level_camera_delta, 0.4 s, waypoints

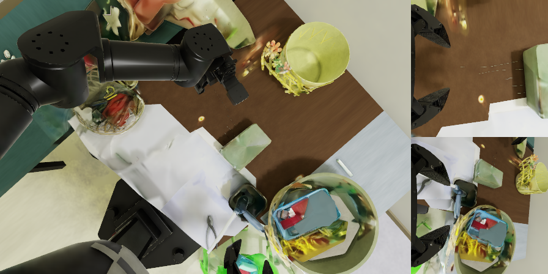R 140 642 -286, 34 82 46, 78 3 -63, 92. L 30 765 247, -1 100 0, -84 -1 -53, 92. Camera 840, 0 100 7, 100 0 0

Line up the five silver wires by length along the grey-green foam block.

done
